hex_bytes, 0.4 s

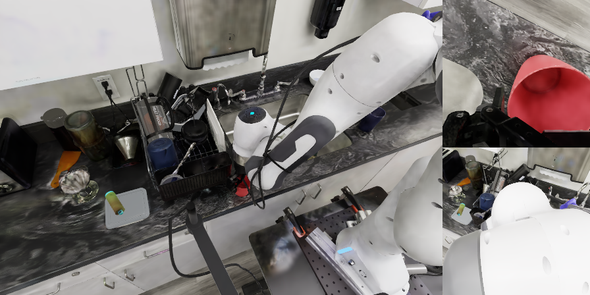R 78 749 434, 1 100 0, -70 1 -72, 88. Camera 810, 0 78 63, 100 0 0

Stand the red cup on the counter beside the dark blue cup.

7F57FB807800800800741
